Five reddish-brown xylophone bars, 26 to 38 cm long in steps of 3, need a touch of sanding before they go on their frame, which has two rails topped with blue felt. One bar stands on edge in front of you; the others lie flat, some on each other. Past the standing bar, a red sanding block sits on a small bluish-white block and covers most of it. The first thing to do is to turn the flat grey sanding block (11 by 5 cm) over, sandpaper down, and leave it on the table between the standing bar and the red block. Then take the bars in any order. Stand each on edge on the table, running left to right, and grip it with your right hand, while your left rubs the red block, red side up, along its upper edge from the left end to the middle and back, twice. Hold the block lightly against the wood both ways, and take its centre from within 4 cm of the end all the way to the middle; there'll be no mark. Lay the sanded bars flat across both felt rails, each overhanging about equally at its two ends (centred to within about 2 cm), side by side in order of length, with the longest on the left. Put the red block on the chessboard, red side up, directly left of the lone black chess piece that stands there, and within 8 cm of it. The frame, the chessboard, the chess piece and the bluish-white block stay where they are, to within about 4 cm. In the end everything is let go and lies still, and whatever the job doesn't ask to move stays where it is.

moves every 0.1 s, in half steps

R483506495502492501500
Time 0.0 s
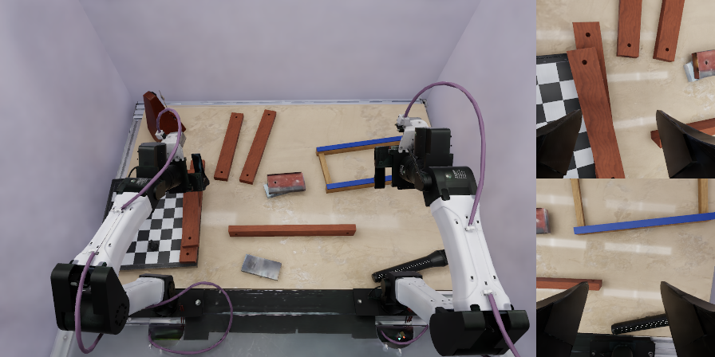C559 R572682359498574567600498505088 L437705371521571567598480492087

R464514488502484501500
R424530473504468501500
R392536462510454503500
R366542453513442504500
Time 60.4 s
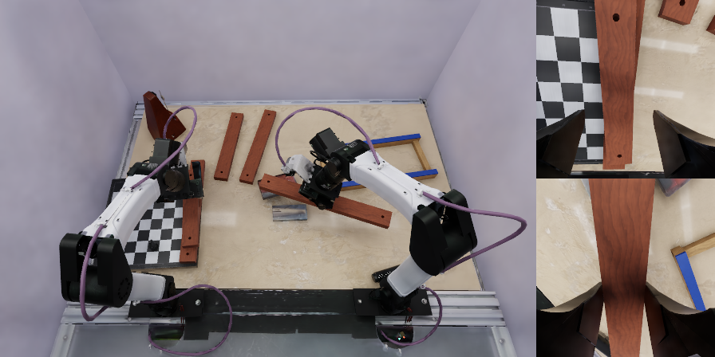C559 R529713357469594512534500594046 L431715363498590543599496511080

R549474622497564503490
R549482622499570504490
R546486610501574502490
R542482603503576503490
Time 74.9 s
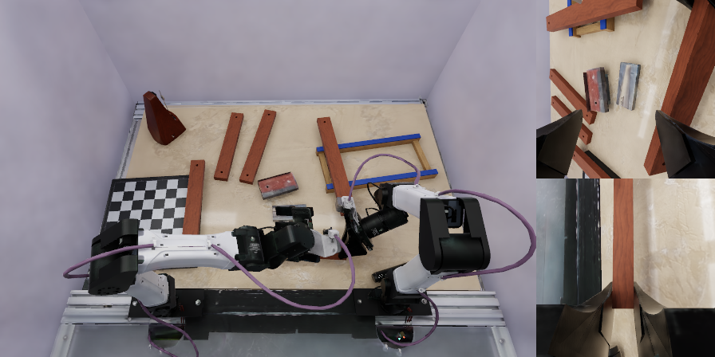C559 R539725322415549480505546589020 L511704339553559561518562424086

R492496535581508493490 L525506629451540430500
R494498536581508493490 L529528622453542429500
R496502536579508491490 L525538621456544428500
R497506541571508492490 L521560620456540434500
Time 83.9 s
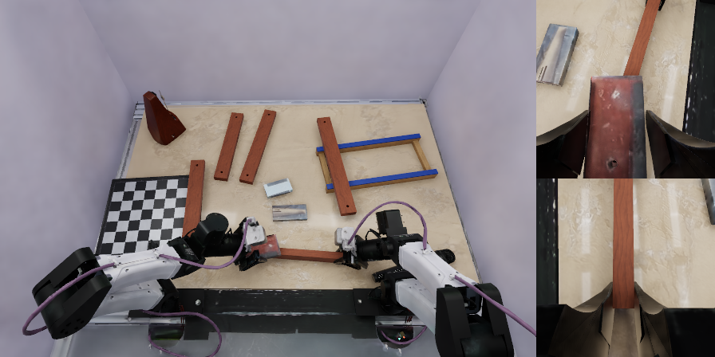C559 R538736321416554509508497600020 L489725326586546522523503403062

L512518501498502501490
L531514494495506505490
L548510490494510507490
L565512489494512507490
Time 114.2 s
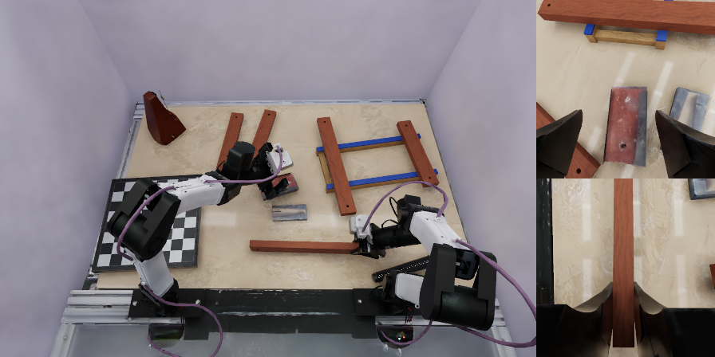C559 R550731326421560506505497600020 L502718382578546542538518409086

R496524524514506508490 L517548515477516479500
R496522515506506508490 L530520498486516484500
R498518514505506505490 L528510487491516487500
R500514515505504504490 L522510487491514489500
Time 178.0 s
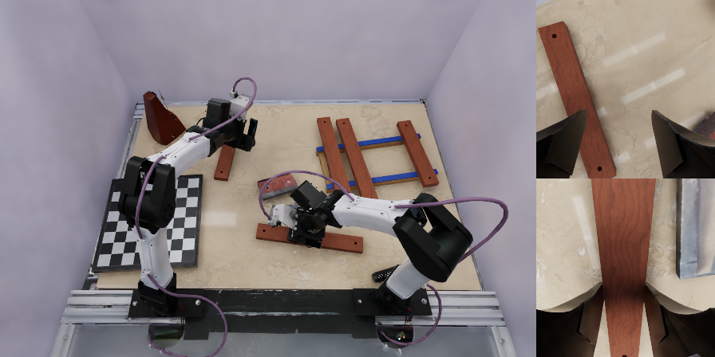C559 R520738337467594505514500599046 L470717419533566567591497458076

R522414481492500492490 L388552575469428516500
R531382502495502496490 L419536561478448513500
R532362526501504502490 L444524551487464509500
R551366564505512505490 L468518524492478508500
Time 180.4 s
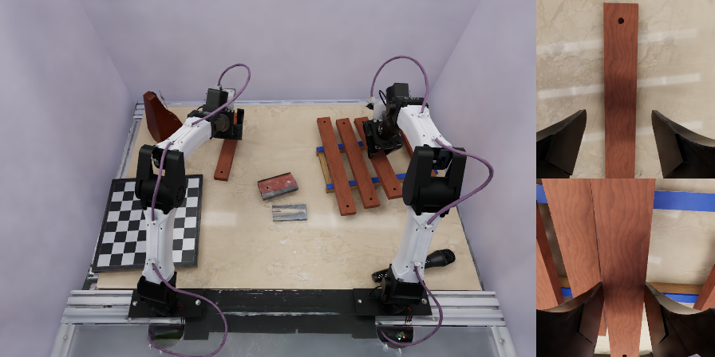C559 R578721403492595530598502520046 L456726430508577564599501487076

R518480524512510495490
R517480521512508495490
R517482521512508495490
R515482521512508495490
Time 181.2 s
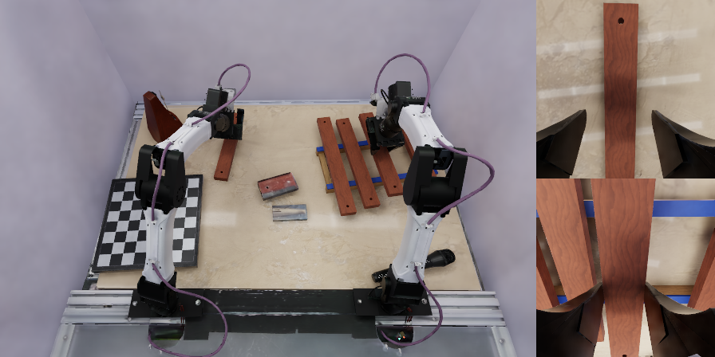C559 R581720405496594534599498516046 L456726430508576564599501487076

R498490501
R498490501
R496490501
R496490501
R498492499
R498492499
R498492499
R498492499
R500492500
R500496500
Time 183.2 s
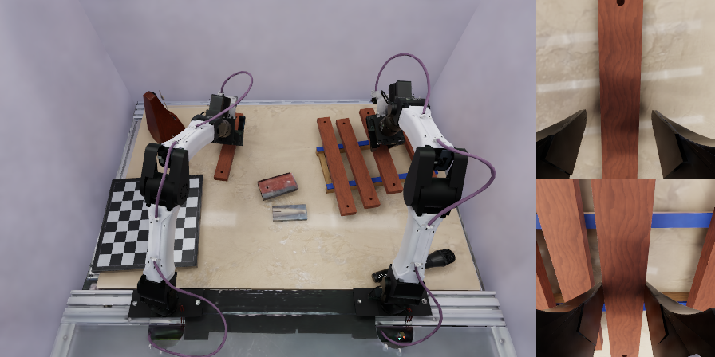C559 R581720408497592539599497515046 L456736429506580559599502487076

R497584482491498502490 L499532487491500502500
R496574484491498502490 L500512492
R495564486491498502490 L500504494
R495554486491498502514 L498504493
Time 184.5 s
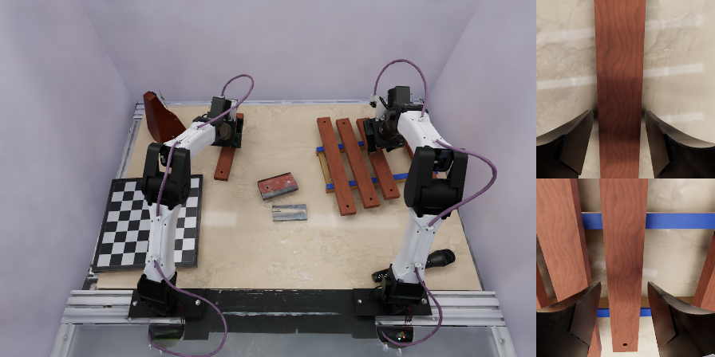C559 R580721408496590543598497517057 L456738428507581558599502487053

R465440438509464519500 L500504494498500499460
R455458409504452524500 L497504495498500501460
R449488378496446528500 L497504495498500501460
R451502370496442530500 L497504495498500501460
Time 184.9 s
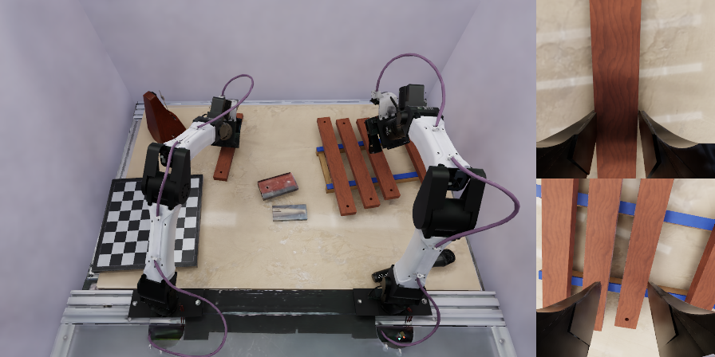C559 R575707398480585550593501536057 L456738428507581558599501486046

R448508363493440533500 L495496488495500503490
R445504360495440534500 L495488482491500504490
R442498366496440536500 L494454478492504506490
R438498363496438536500 L495422474492506508490
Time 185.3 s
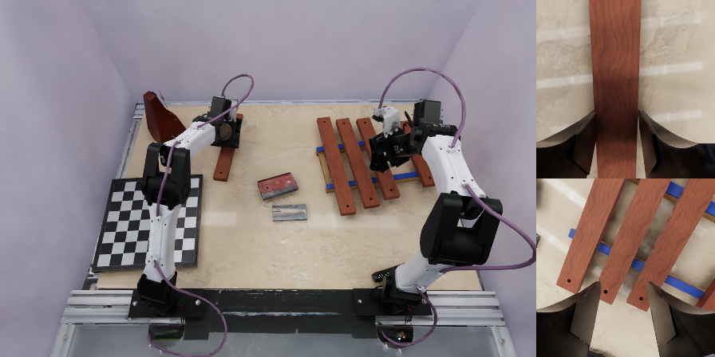C559 R571702382459579546581508559057 L456738427507583556599501486046

R433502365499440535500 L505382460498516514490
R431510367501440535500 L517344453507528519490
R425516367503440536500 L540322438522544525490
R422518370504442536500 L560310434534554526490
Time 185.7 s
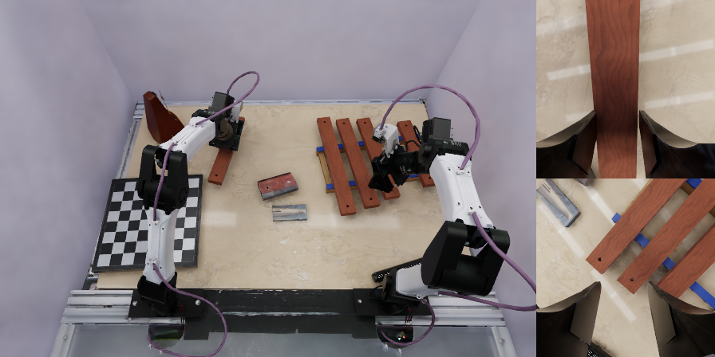C559 R564699366441570539561509578057 L458728417506587550596508474046

R419520372504444536500 L570338418540560528490
R418518369504444538500 L571374414541562530490
R423516379501450535500 L567414408541562530490
R429516387497456534500 L563434414544560529490
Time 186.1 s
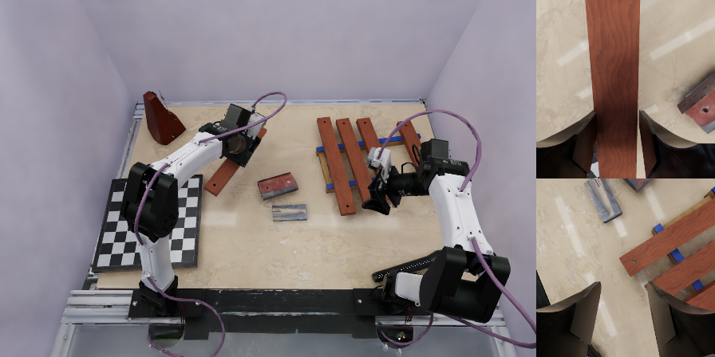C559 R556699351427561529539503592057 L469717396511584553581523446046

R444520410490468530500 L566436419549560526490
R454524427482478526500 L569426422555560519490
R463524446477486523500 L575418425558560514490
R467524454475492522500 L577416426562558509490
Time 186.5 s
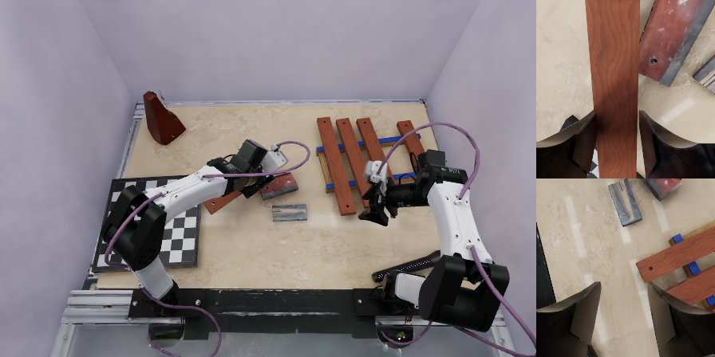C559 R553700345422558523529502596057 L478718374519581556555539426046

R470522459474494520500 L579420424563556505490
R470524459472494519500 L580424422562554502490
R471524461472494519500 L581426419561554498490
R472526459470494519500 L583424419562552494490
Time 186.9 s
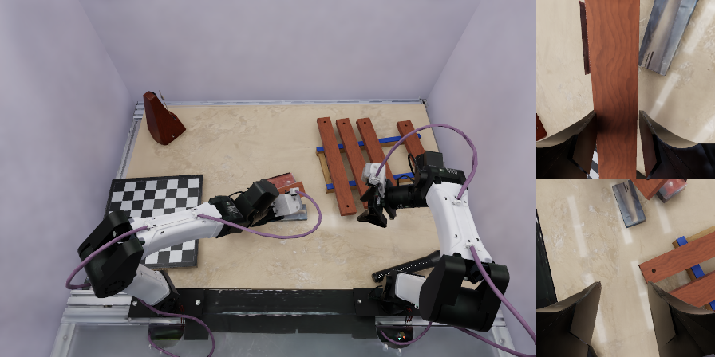C559 R552701344421557521528502596057 L487717354534573560525554420046

R472526459467496520500 L583426417562550486490
R470528459467496520500 L587428416561548482490
R470528459467496520500 L586444420556544476490
R472528459466496520500 L585456424553542473490
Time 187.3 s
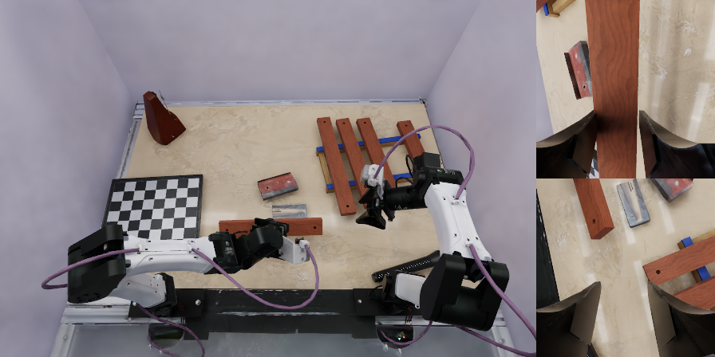C559 R551702343420557519526504596057 L496719335552563558498568427046

R473526462466496518500 L586472445543532472490
R473528462466496518500 L587482462537524473490
R472526459468496518500 L595482493525510476490
R474526460468496518500 L594484512520502479490
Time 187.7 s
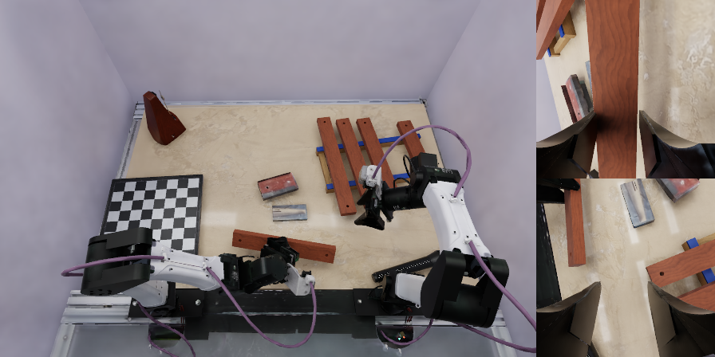C559 R550703343420557517525506597057 L504727326561559553485574435046

R476526460468498518500 L581470522517496478490
R477522463468498518500 L580448524516494473490
R477522463470498519500 L570428524515496469490
R477520464470498517500 L561422521515494469490
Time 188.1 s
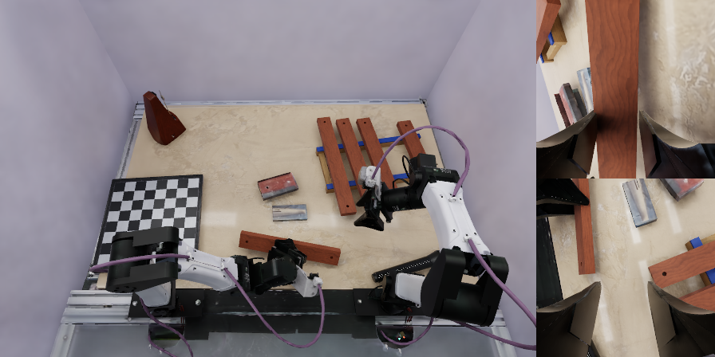C559 R550704342420557516524508597057 L508731326560560553484574435046

R477518464470498517500 L550428520514494471490
R477518464470498517500 L545432519513494475490
R482516468473500515500 L545434519513496475490
R488506476482500512500 L545434519513496475490
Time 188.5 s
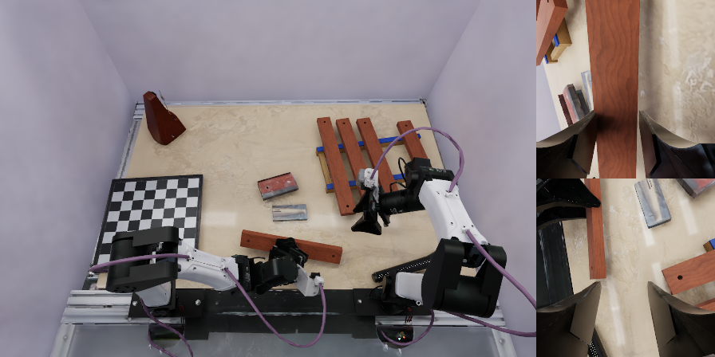C559 R548706339417555510523518596057 L509730327560558554485575436046

R491498487492500506500 L541438517511496474490
R497496495 L530452512510496480490
L519470507506498487490
L508484502502498492490
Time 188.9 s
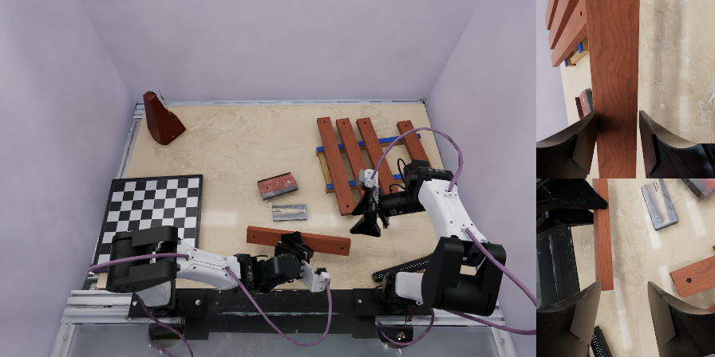C559 R547706337415552507522523595057 L514723329564550558493580440046

L504494499
hold
hold
hold
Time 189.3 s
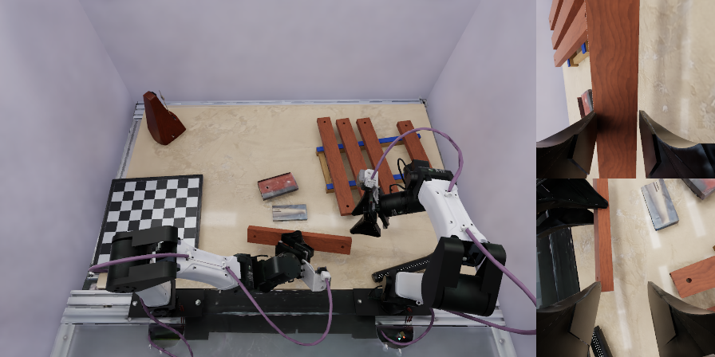C559 R547706337415552507522523595057 L514722329565548559494580440046

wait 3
R499506498496500499500
R498512493492500498500
R491528481480498499500
R483542470467496499500
R478558461457494498500
R476566458451492497500
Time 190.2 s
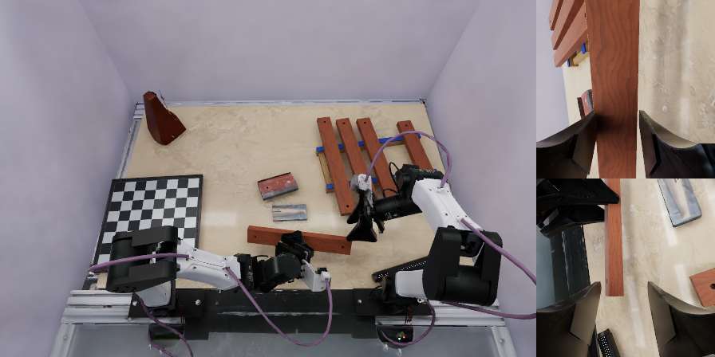C559 R544710333414551499519533592057 L514722329565548559494580440046

R479564457454492495500
R480562459455492496500
R488548468466494495500
R492536477474496495500
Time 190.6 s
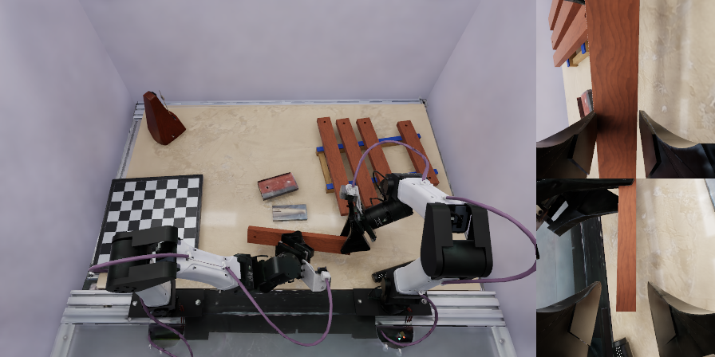C559 R540719326414548481513555583057 L515722329565548559495580440046

R499522489487498494460
R502514494493500494460
R503510497495500495460
R501508496493500496479
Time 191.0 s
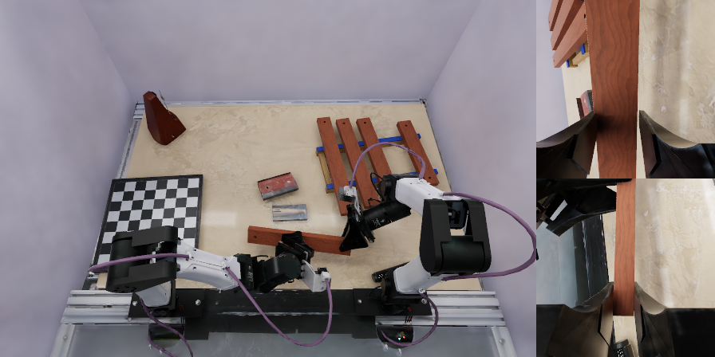C559 R540720325415548480513557581021 L515722329565549558494580440046

R503508497495500496479
R503508497495500496479
R503506497 L498500499500500500531
R503506497 L499498502500500500531
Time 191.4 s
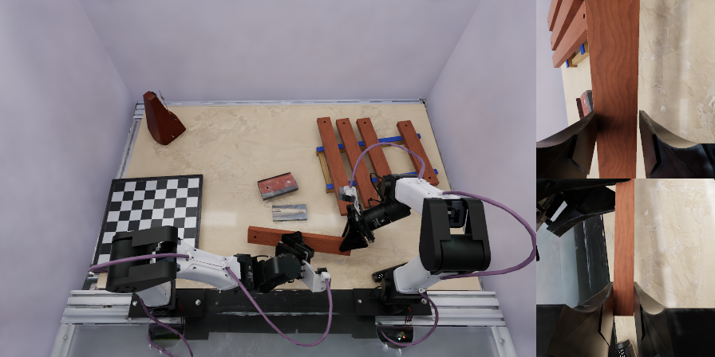C559 R540720325415549479514558580020 L515722329565548558495580440059

R502506499 L498498501500500500529
R496496499 L496504501
R494494500 L485504494500498508500
R494494500 L477502485499498510500
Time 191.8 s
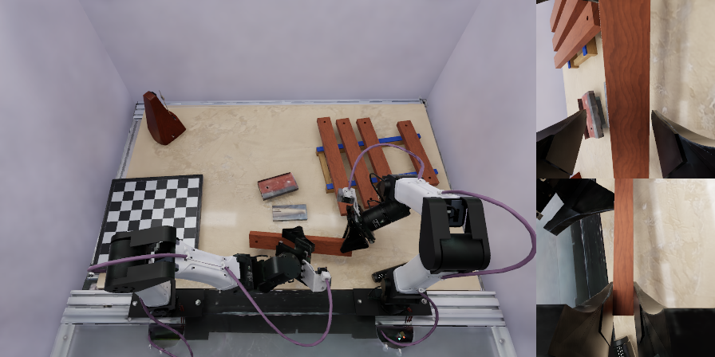C559 R541721325417551478514558580020 L515721329566548558495580440076

R496494501 L471484471493500509500
R496494501 L467468460488502505500
R498498508510502503490 L472454488472506494505
R499502512520500501490 L480454519459508484505
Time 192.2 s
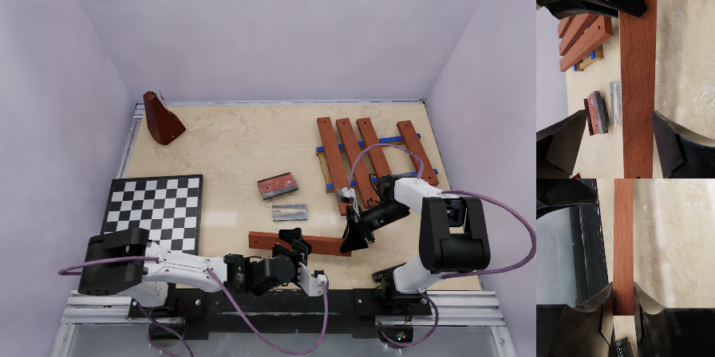C559 R541722325416551478514558581020 L514711325571546554499577436078

R499504518539500500490 L486470573444506476509
R500502523559498498490 L489486609435506472506
R499500525575498498490 L493512625432508469505
R501500527584498496490 L497530624433510465500
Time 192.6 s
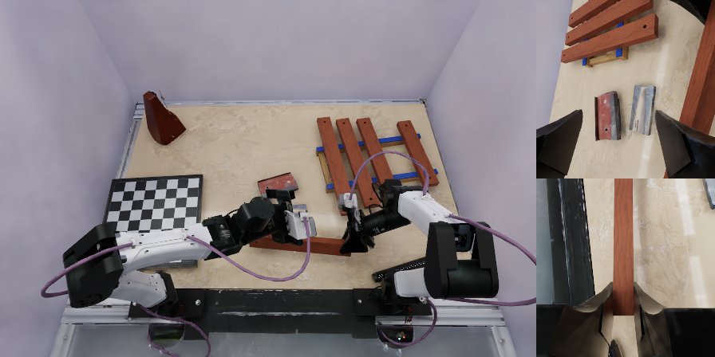C559 R541723325417555491514536592020 L509701349576542550520559421086

R501502527584498496490 L501562616431514464500
R500502531584496498490 L505582618432514462500
R499506533571496499490 L502586615433510463500
R499508533562498501490 L500580612440506463500
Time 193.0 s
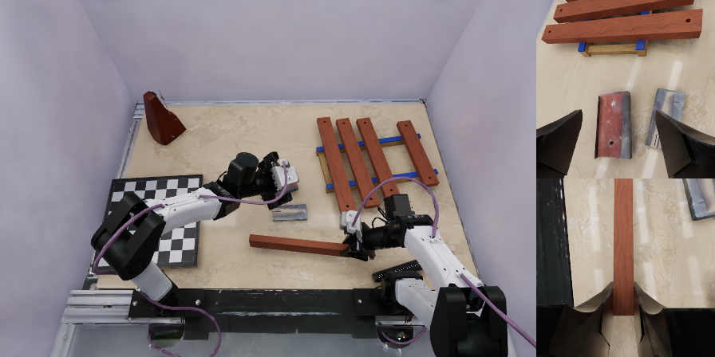C559 R541726324418557508513505599020 L506710373580542542532530410086

R498516531544498500490 L500574581452504472500
R498520531533498501490 L498576553461504483500
R497522526520498501490 L503568513471506492500
R497524518512498501490 L507558491478508498500
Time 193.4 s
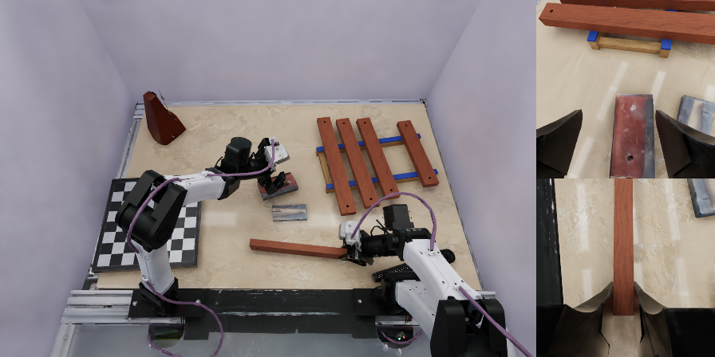C559 R541732322419557511513498599020 L504718385583540540537514408086

R498518514508498502490 L505546481482508499500
R499512510508498502490 L505538483485508500500
R500508508506500500490 L502536484485508500500
R502508507507500498490 L503536482485508500500
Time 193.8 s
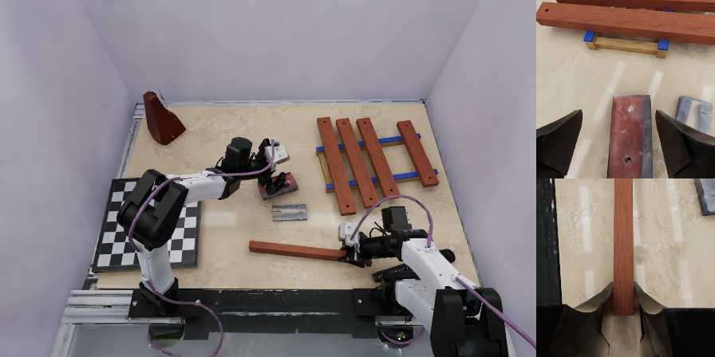C559 R541734322418556510512499599020 L505718385583540538536512408086

R504504509507500498490 L503538482485508502500
R504504509507500496490 L503540482487506503500
R504504509507500496490 L500538485487506503500
R504504509507500496490 L499526487491504502500
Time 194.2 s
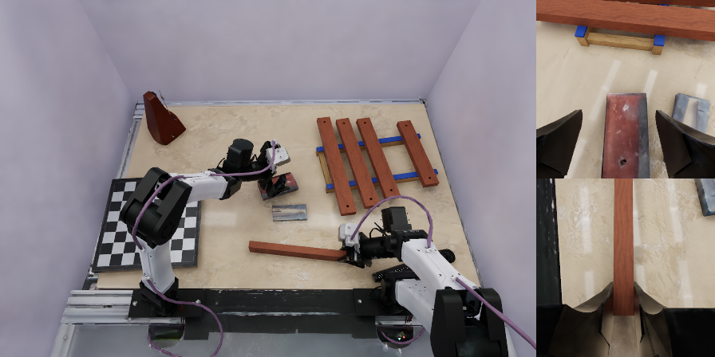C559 R540734322418556510512499599020 L505721384584541535534509406086

R504504509507500496490 L498514491494502500500
R503504511507500496490 L497506495
R504504509505500495490 L495504496
R504504507 L494504498
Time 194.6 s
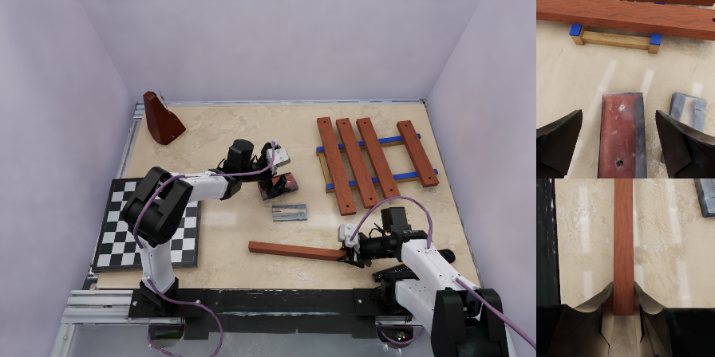C559 R540734322417555511511498599020 L506722383585541533533507406086

R505504505 L494504498
R505504505 L494504498
R505504505 L494504498
R505504504 L497504497
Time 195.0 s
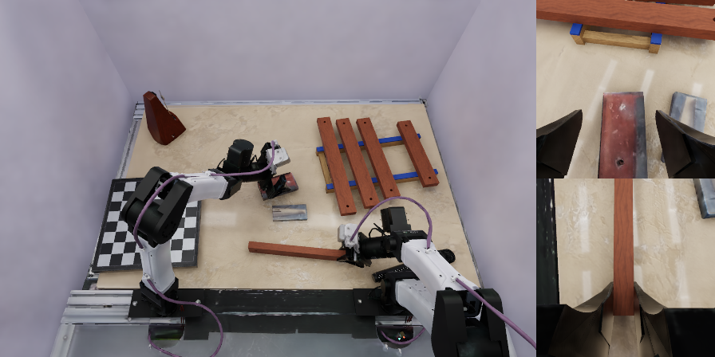C559 R540734322417555511511497599020 L505722383585541533533507406086

R505504504 L497504497
R505504504 L499504498
R505502504 L499502498
R505502504
R505502504
R505502504
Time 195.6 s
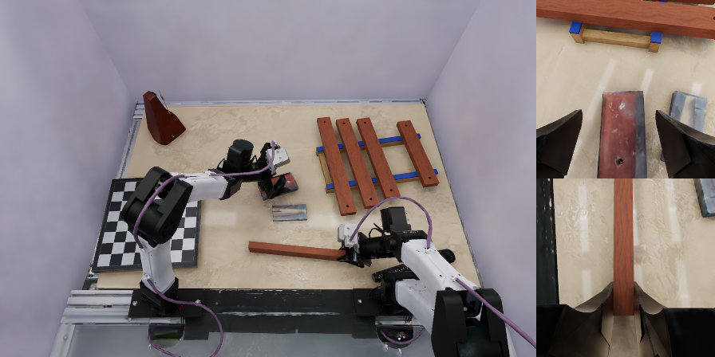C559 R540734322418556511511497599020 L505722383585542533533507406086

R503502503
hold
hold
hold
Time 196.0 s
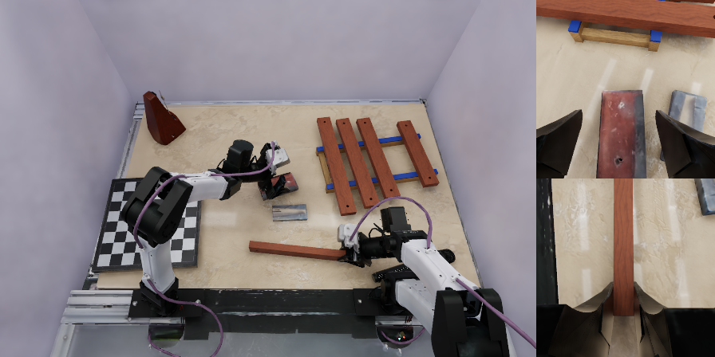C559 R541734323418557511511497599020 L505723383584542533533507406086

hold
L500504500
R500500500499500504490 L498510499499500502500
R498502499 L499524498495500505500
